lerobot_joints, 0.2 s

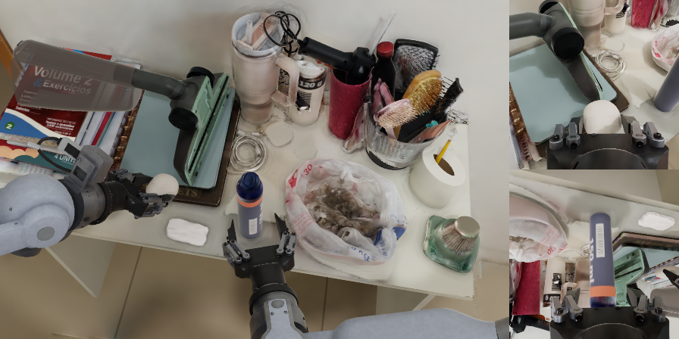R joints 35 56 -95 132 -82 -21 -74, 478 -11 163, 85 29 -44, -32 95 1, 71. L joints -40 -24 88 -115 -103 30 -23, 531 174 116, 56 -32 -76, -50 -87 -1, 56. Camera 131 -71 965, 48 8 -87, 17 -99 0
{"right_j1.pos": 35.2, "right_j2.pos": 55.9, "right_j3.pos": -94.8, "right_j4.pos": 132.2, "right_j5.pos": -82.3, "right_j6.pos": -21.0, "right_j7.pos": -73.9, "right_grip.pos": 80, "left_j1.pos": -40.4, "left_j2.pos": -23.9, "left_j3.pos": 87.9, "left_j4.pos": -115.2, "left_j5.pos": -102.6, "left_j6.pos": 29.5, "left_j7.pos": -22.8, "left_grip.pos": 62}

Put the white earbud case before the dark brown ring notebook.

{"right_j1.pos": 35.2, "right_j2.pos": 55.9, "right_j3.pos": -94.8, "right_j4.pos": 132.2, "right_j5.pos": -82.3, "right_j6.pos": -21.0, "right_j7.pos": -73.9, "right_grip.pos": 81, "left_j1.pos": -36.6, "left_j2.pos": -18.0, "left_j3.pos": 92.2, "left_j4.pos": -114.3, "left_j5.pos": -93.0, "left_j6.pos": 25.3, "left_j7.pos": -16.1, "left_grip.pos": 17}
